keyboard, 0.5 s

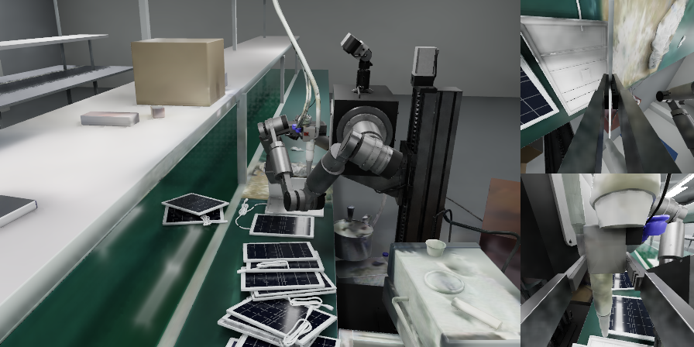R 176 426 1557, 0 -2 -100, -100 0 0, 43. L 92 605 1596, 28 78 57, 10 -61 79, 4. Camera 728, 0 34 94, 100 0 0

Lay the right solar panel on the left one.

R> a23 r48 w43 i2 e16 l3 x43 L> x4
